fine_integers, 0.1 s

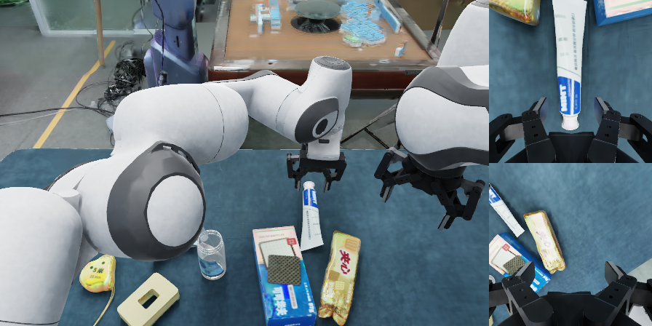R 403 -295 275, 0 1 -100, -63 -78 0, 85. L 645 -184 82, 0 0 -100, 10 100 0, 56. Camera 9 -23 747, 73 0 -68, 0 -100 -1
40264,-29499,27495,-29555,10517,56,8495,64534,-18448,8220,-1550,-31330,-65,5632

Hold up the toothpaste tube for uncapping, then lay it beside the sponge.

40268,-29497,27492,-29567,10511,46,8500,64591,-18569,6133,-1575,-31334,-63,5641
